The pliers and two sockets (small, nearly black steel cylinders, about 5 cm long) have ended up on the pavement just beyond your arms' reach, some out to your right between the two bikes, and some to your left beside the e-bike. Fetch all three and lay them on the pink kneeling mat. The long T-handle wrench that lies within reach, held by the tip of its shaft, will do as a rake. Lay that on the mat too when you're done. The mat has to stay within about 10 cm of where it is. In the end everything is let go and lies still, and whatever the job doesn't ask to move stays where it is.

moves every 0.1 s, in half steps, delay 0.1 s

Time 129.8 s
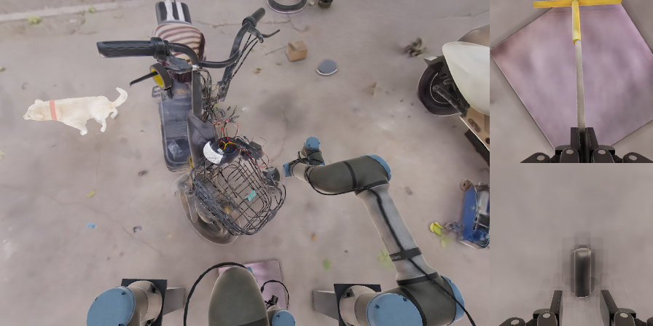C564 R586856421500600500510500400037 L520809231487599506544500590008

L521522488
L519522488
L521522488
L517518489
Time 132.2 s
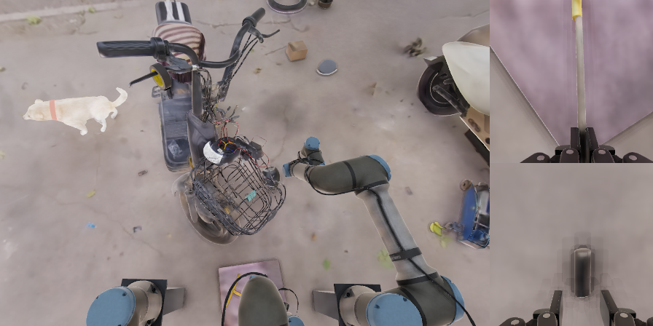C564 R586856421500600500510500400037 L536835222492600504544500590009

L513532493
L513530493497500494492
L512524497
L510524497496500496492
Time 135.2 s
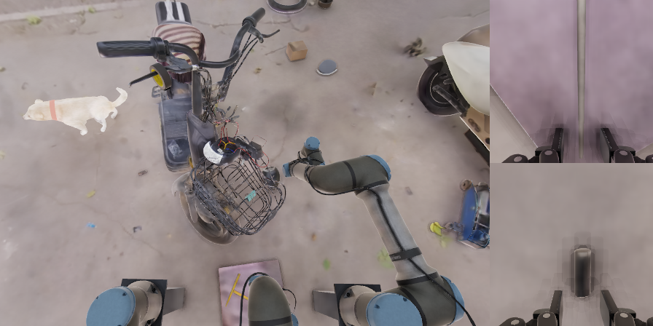C564 R586856421500600500510500400037 L541857220500600500544500590036

L500432500
L502420500
L502422500
L502436500
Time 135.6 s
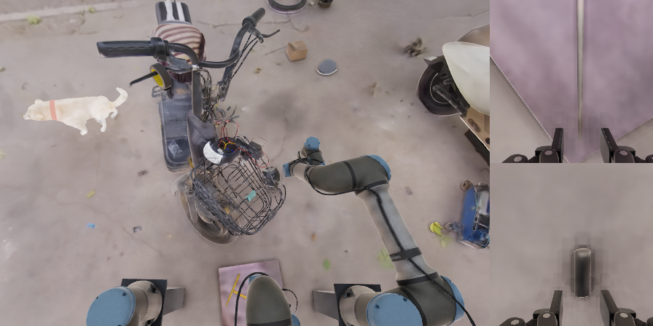C564 R586856421500600500510500400037 L541846220499600500544500590036

L502464500
L502484500
hold
hold
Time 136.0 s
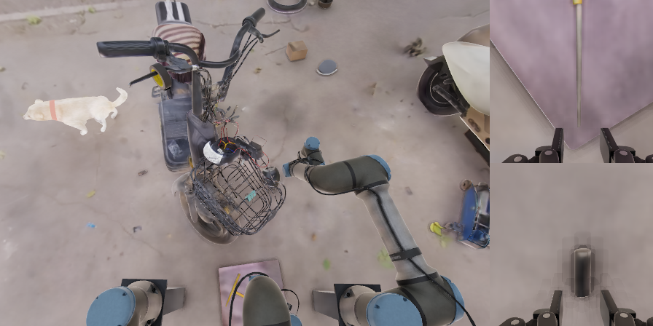C564 R586856421500600500510500400037 L541840220499600500544500590036

L483482511502498502500
L466466519502494504500
L439440535503490506500
L426426544503486508500
L413416551505484510500
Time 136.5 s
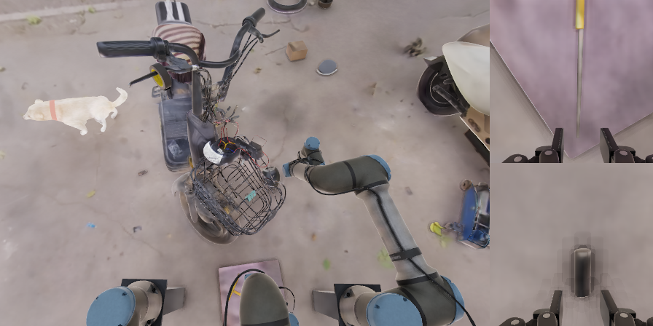C564 R586856421500600500510500400037 L534834223496600501540501591036

L413416551505482510500
L411416551505480510500
L411414551503478510500
L409416552503476510500
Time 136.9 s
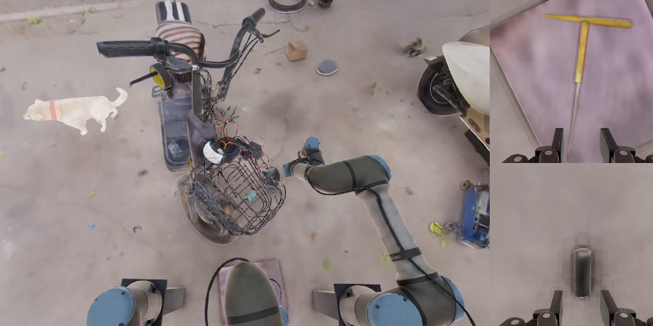C564 R586856421500600500510500400037 L517818232489599503530500596036

L411416553503474510500
L411416555503472510500
L411416555501472510500
L411418555501470510500
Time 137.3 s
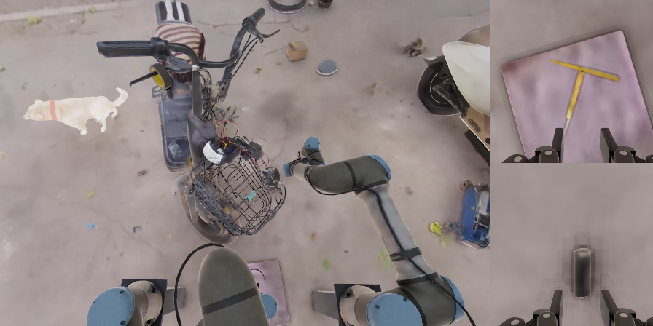C564 R586856421500600500510500400037 L501803242482598502513500599036

L411418553501470510500
L411416555501466510500
L411416555499466508500
L411418557499464508500
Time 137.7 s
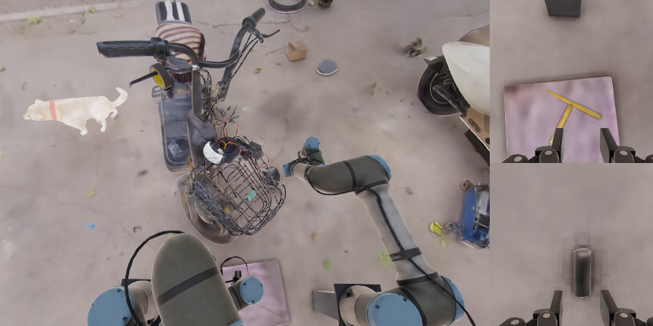C564 R586856421500600500510500400037 L485788251476597498493500600036

L413420555499464508500
L413418557497464510500
L413418557497462508500
L413418557497462508500
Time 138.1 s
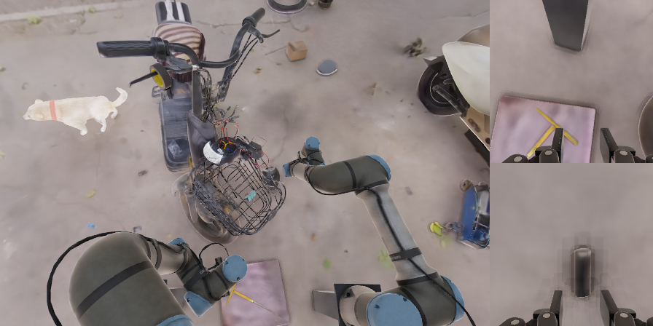C564 R586856421500600500510500400037 L467771263471595490468501595036

L413420555497460508500
L413418557495460508500
L413418557496460506500
L413418559496460506500
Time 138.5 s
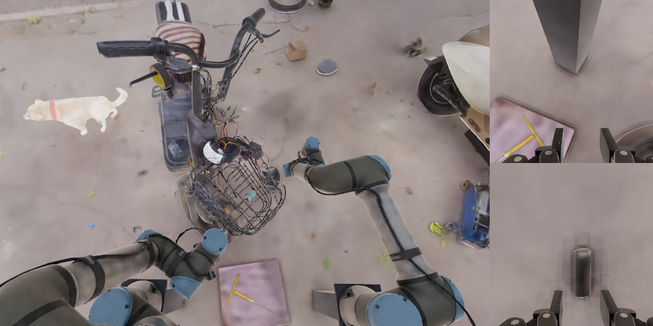C564 R586856421500600500510500400037 L451756273471593480445501583036

L417418559497458506500
L416418561496458506500
L417418559496458506500
L414418561496458504500
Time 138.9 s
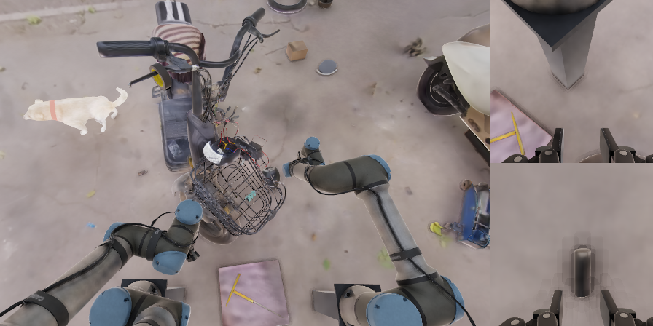C564 R586856421500600500510500400037 L437743282474592471427500568036

L415418559496458504500
L416418561496458504500
L416418561494458503500
L418418561496460504500
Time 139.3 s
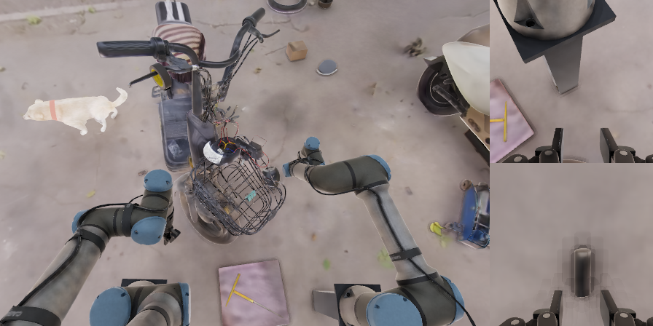C564 R586856421500600500510500400037 L422728293480590462411500546036

L419420559496460502500
L434434548496468502500
L447448538496474502500
L474472520498486500500
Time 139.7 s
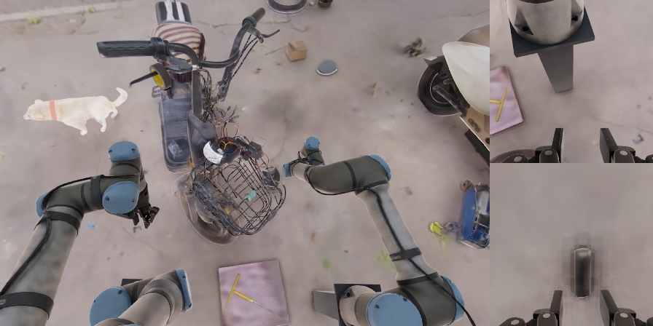C564 R586856421500600500510500400037 L409715303489589456403500525036

L487488509500494500500
hold
hold
hold
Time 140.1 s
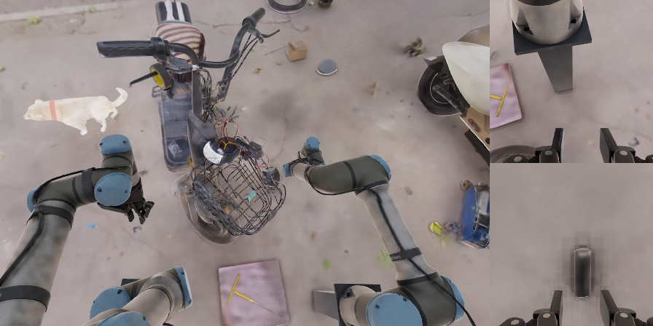C564 R586856421500600500510500400037 L406712305491589455402500521036

L498500504
L492502521500502498500
L484504547502506496500
L473508576504508494500
L465514601505512492500
L455522623507514489500
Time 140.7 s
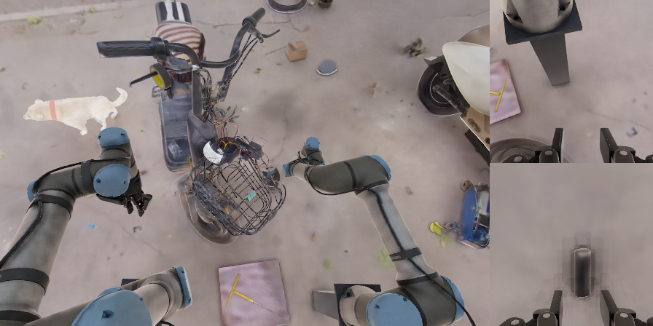C564 R586856421500600500510500400037 L403713314491590457403502524036

L446534642507516487500
L436548657509518487500
L427566670509522487500
L420584678511524487500
